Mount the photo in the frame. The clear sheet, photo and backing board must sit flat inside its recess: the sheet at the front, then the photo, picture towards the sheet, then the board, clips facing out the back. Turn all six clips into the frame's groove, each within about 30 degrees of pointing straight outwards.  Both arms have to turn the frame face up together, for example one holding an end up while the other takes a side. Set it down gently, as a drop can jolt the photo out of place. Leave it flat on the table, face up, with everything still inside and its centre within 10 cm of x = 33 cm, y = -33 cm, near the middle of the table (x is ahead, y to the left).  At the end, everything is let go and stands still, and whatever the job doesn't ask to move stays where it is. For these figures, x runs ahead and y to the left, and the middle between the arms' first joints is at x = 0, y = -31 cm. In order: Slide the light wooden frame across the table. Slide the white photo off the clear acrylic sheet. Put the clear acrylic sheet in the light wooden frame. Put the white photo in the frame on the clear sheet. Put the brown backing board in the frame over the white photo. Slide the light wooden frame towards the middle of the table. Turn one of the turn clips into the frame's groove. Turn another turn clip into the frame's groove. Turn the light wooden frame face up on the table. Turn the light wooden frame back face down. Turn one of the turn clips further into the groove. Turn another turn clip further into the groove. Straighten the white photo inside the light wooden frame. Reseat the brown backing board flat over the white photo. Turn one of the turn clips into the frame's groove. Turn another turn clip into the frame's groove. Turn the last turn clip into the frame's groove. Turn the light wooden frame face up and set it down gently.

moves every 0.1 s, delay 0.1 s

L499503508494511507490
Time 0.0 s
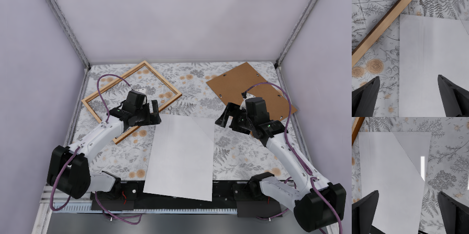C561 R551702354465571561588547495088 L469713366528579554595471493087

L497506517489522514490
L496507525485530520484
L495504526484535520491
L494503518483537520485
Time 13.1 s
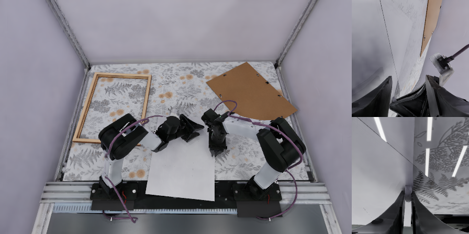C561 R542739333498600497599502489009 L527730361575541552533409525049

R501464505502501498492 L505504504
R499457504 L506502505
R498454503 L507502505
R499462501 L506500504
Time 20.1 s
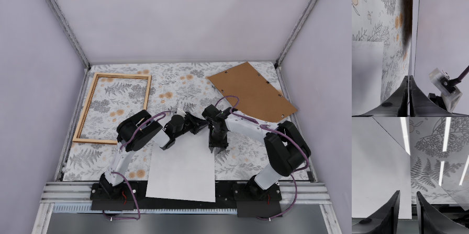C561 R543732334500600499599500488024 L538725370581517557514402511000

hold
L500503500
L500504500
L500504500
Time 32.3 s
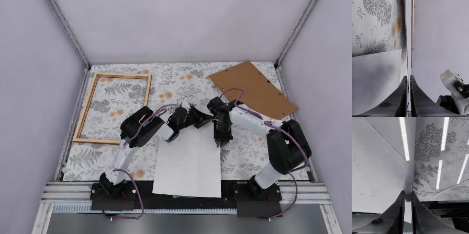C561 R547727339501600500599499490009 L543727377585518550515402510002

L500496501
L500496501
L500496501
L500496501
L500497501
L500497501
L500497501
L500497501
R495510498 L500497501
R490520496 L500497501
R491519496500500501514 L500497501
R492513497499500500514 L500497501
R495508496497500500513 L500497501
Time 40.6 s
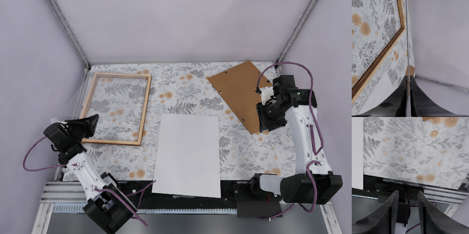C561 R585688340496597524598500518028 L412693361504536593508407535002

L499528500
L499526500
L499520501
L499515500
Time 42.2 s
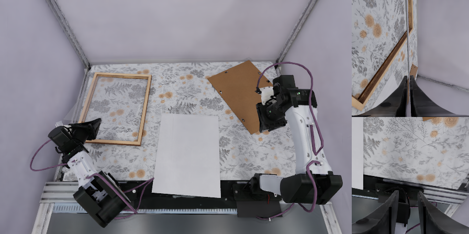C561 R585688340496597524598500517028 L411703363507537593505407537002

L505509502
L506508506501500498499
L506508511
L506509513500498498499
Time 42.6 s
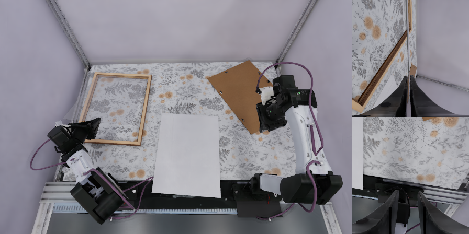C561 R585688340496597524598500517028 L411703364508536593506407535002

L504509509500498498499
L501508505500497499499
L499507501500497499499
L499507500500497499499
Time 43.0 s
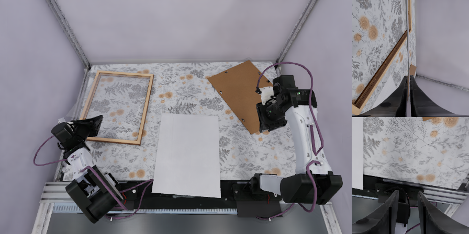C561 R585688340496597524598500517028 L412704367508535593505407535002

L500508499
L500508499
L500507499
L499505499
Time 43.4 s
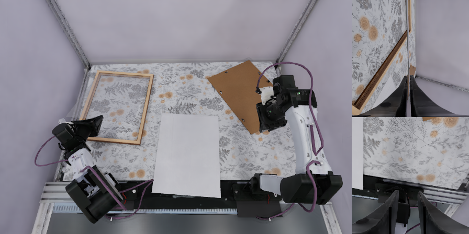C561 R585688340496597524598500517028 L412705367508535593504406535002

L498503500
L498502500
L498502500
L499502499
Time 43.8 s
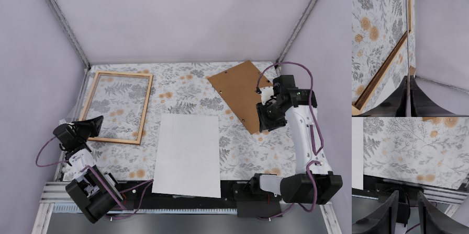C561 R585688340496597524598500517028 L412705367507535593504406535002

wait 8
L500502498499501499499
L498502496499501498499
L498505496
L498507497
L500507498
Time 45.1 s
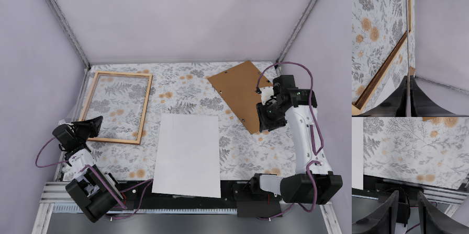C561 R585688340496597524598500517028 L411706366507535593502406535002

L501504498
L502503500
L502503502
L502503504
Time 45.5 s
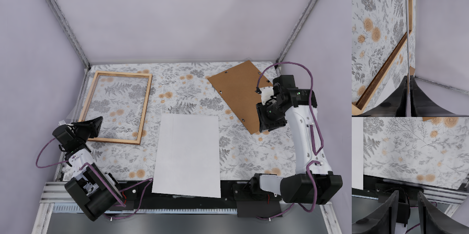C561 R585688340496597524598500517028 L411706367507535593502406535002

L502502505
L502502504
L501502503
L501501502
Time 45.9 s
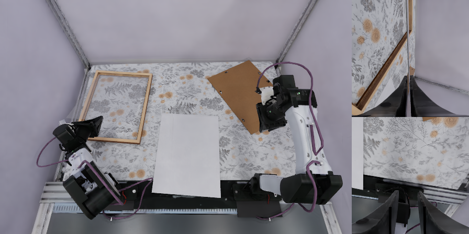C561 R585688340496597524598500517028 L411707367507535593502406535002

hold
hold
hold
hold
L501508500498501499514
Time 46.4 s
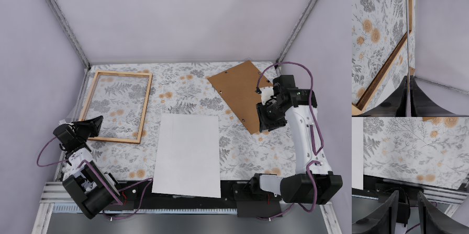C561 R585688340496597524598500517028 L411707368507535593502406535002

L500516499496502499508
L500526496493502499515
L500530493491502501506
L500531492489502502518
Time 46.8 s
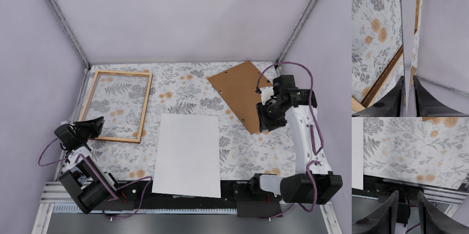C561 R585688340496597524598500517028 L411713368509541591500409541017

L501533492486502503513
L502532494482502503523
L501529497480502503515
L500522502477501504523
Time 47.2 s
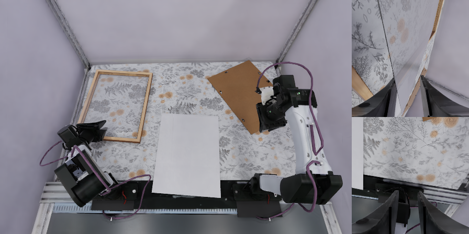C561 R585688340496597524598500517028 L412725365509558581502419558044

L497518505474501505513
L497514503475500504514
L497511499477500503506
L497509494478499502509
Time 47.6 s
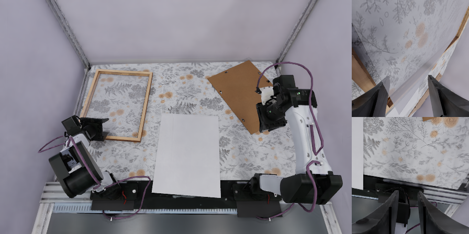C561 R585688340496597524598500517028 L412729368508575565506434575060

L498508493478499502506
L499507493475499502510
L499507492472499503507
L499504489473499502507
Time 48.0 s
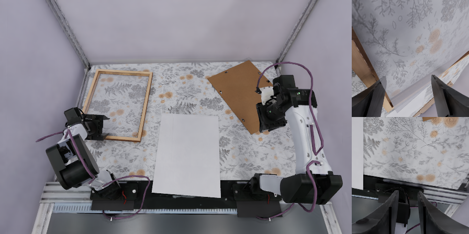C561 R585688340496597524598500517028 L411731368506587550508450586071

L498502485476499502500
L498498478483498501500
L499495474489498500500
L506471472493502500500
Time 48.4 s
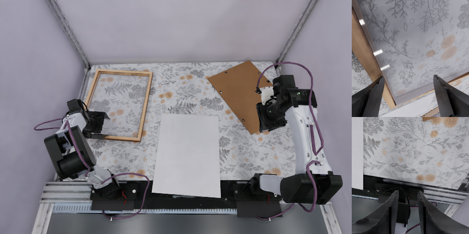C561 R585688340496597524598500517028 L411732365503594534509466593073

L512447471495506500500
L535449468496523505492
L555462467496538508492
L576488458492550510486
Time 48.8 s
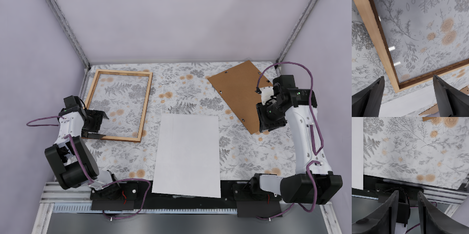C561 R585688340496597524598500517028 L417719361502594534525466591066

L581503452488554512492
L575508450488553514487
L570508451490552515492
L566506454492552515486
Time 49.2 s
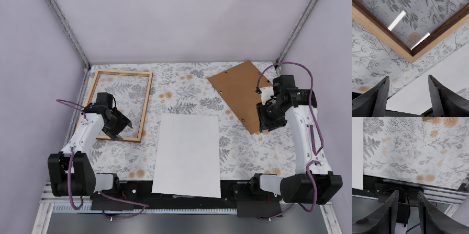C561 R585688340496597524598500517028 L446719350509597523576478561052

L563505457493551516492
L560507462493549516488
L558506469495547516493
L539514481497533512493
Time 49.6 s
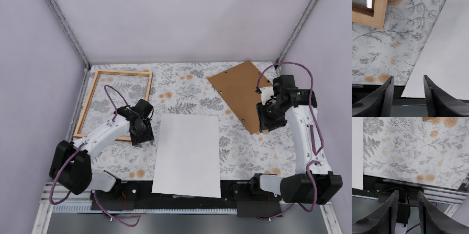C561 R585688340496597524598500517028 L469722338506599513599493511038

L520523488498521508500
L501529496499508505500
L495533502501503503500
L495525500
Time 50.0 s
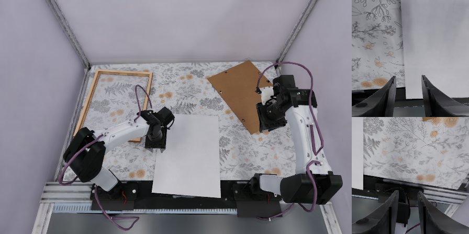C561 R585688340496597524598500517028 L475730334502599511600499493036

L496514501
L498504502
L497501501
L495501499
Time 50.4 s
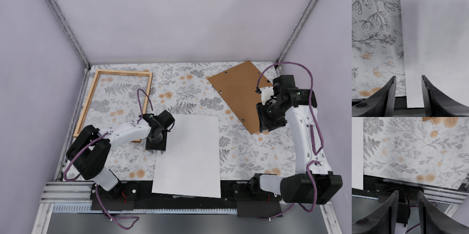C561 R585688340496597524598500517028 L476733335502599512600499492036

L494501497
L494501497
L495501497
L497500498
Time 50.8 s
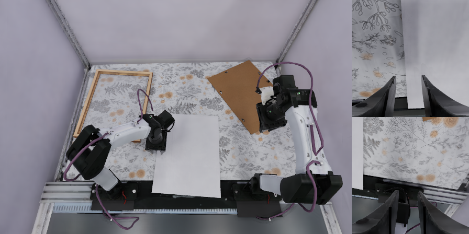C561 R585688340496597524598500517028 L475734335501599512600500492036

L498499498
L498499499
L498499499
L499499499
hold
L499508500
L498517500
L498521500
L501522503
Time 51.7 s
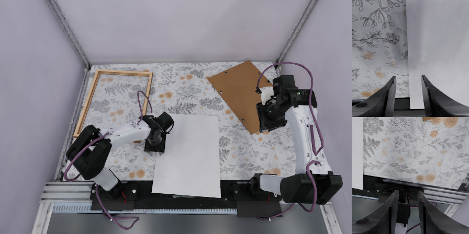C561 R585688340496597524598500517028 L473736333499599510600501491036

L505516507
L505511507
L505506507
L505505507
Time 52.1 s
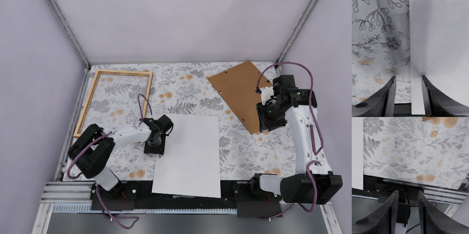C561 R585688340496597524598500517028 L473739333499599510600502491036

L505505507501499498464
L505505507501499498464
L503505506501499499475
L499504504501499501492
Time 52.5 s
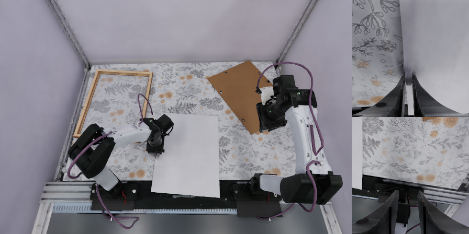C561 R585688340496597524598500517028 L474739333502599510600499491009

L500504504501499501492
L500504504501499501492
L499504504
L499504504
L500504504
L500504504
L500504504
L500504504
L499504504
L500504504
L500503504
L500503504
L499504504
L500504504
L500504504
L499483506
L498462509
L496448524
L494439536
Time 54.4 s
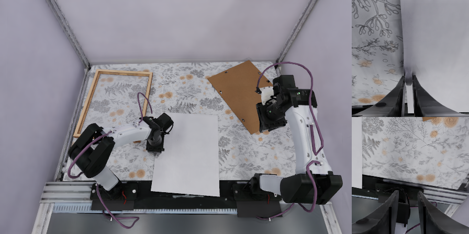C561 R585688340496597524598500517028 L474735336501599511600500492009

L488442544
L480451544
L472465542496504503492
L467474540494505503492
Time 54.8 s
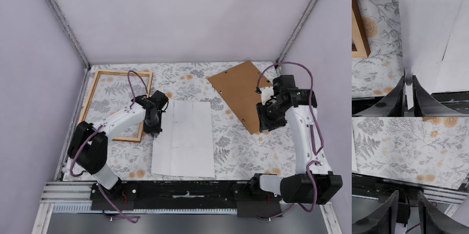C561 R585688340496597524598500517028 L471719355502599516600498496009

L463479540495505502492
L462480541496506500492
L461483541497506499492
L460486540497506499492
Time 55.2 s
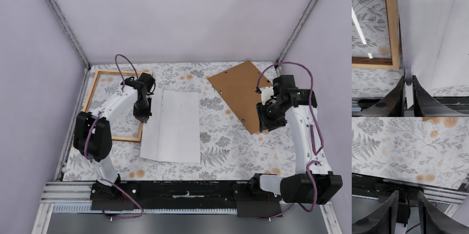C561 R585688340496597524598500517028 L457716371498599514600502497009

L460488538497506498492
L460490537497506498492
L459491536497507497492
L458492535498506497492
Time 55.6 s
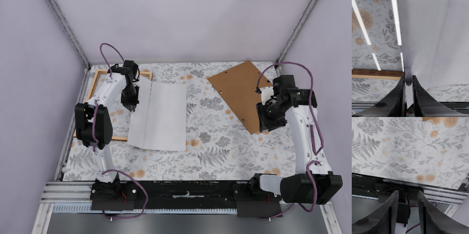C561 R585688340496597524598500517028 L442715386497599513600503497009

L455494532498506497492
L454495529498506497492
L452499524498506496492
L451502521498506496492
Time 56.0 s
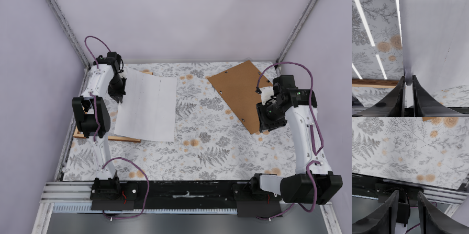C561 R585688340496597524598500517028 L424716398497599513600504496009

L450509513498505496492
L451514509498505496492
L453519505499505496492
L454521505500505496492
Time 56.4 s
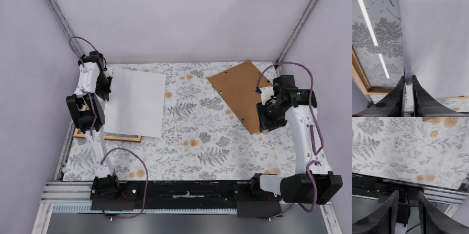C561 R585688340496597524598500517028 L405723402497599510600503496009

L461520507502505496492
L466518511504505496492
L474515512504505497492
L480512513505505497492
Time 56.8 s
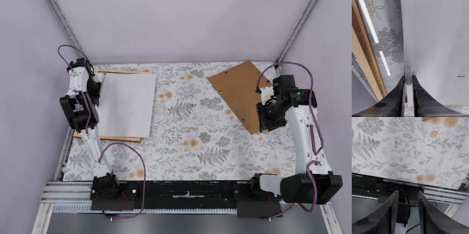C561 R585688340496597524598500517028 L391732401498600507600502495009

L484511513505504497492
L486511513505503497492
L492505512505503497492
L498499511505502497492
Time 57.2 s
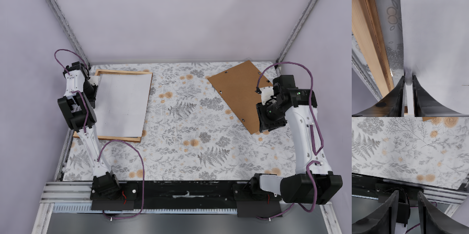C561 R585688340496597524598500517028 L385738402499600508600502493009

L502496509504502497492
L504496508503502497492
L505495507503502497492
L505495507503501497492
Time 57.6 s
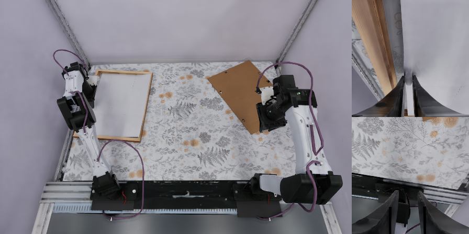C561 R585688340496597524598500517028 L384738403499600509600502492009

L506495505502501497492
L505496504502501497492
L504497502
L504499500
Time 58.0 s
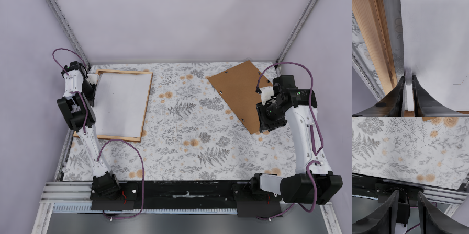C561 R585688340496597524598500517028 L385737405500599511600501491009

L503499500
L502500499
hold
hold
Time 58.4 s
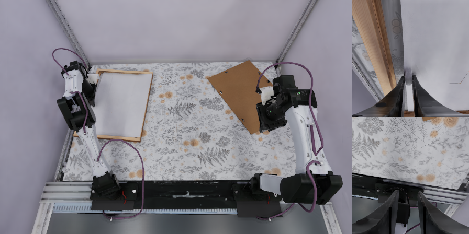C561 R585688340496597524598500517028 L385737405502599511600500491009

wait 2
L496499499
L491499499
L484500500
L477502500
L480503500
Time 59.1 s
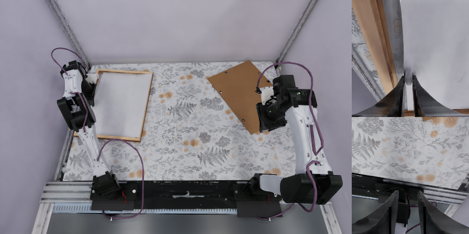C561 R585688340496597524598500517028 L383737405503599511600498490009

L486503499
L496501498499500501514
L501501499500500502505
hold
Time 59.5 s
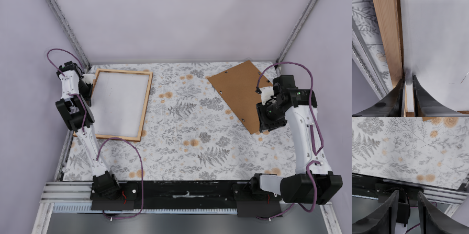C561 R585688340496597524598500517028 L381738405503599512600498491018

L500501499499500502495
L500487498503500502500
L500475497507500502500
L501464497510500501500
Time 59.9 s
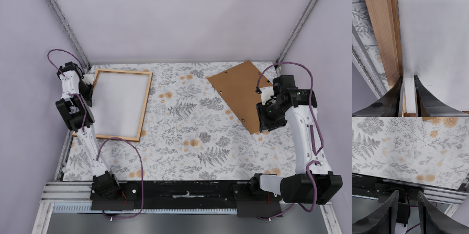C561 R585688340496597524598500517028 L381738405503599512600498491014

L502453498513500501500
R499515518500495500500 L499458502512500501500
R498531536500489500500 L497469503510500502500
R498545552500485499500 L495482504507500502500
